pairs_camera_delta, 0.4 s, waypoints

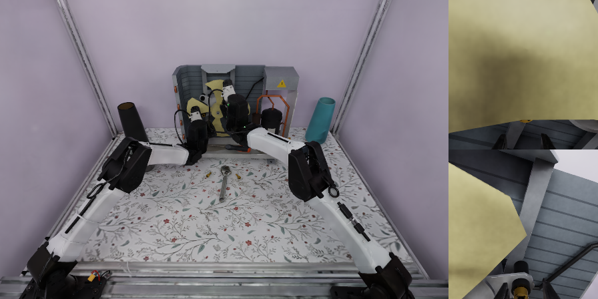R 43 -211 880, 5 -69 72, 95 -19 -24, 30. L -84 -122 961, 6 -62 78, 95 -22 -24, 30. Camera 661, -1 -77 -64

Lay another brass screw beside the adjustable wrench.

R: position x=+2 y=+8 z=+8 rotation rx=-1.5 ry=+1.7 rz=-0.6 | L: position x=-6 y=-18 z=-11 rotation rx=+1.4 ry=-0.1 rz=-0.8 grip=+1
